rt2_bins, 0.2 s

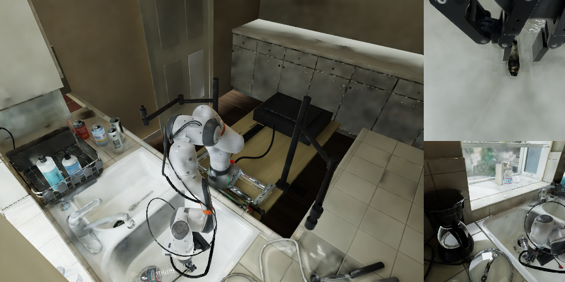R 457 197 -217, -1 1 -100, -13 -99 -1, 31. Camera 741 616 1001, -56 -51 -66, -67 74 0

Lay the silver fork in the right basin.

0 128 128 126 128 128 128 165
